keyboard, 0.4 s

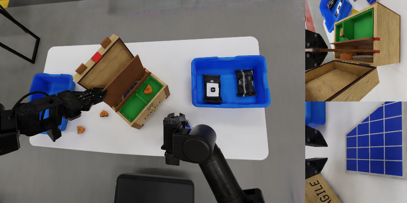R -26 771 124, 3 91 41, -100 0 7, 22. L -286 581 189, 46 74 50, -74 0 67, 5. Camera 855, -17 96 24, 99 17 0

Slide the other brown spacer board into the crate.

L> f2 w1 x5
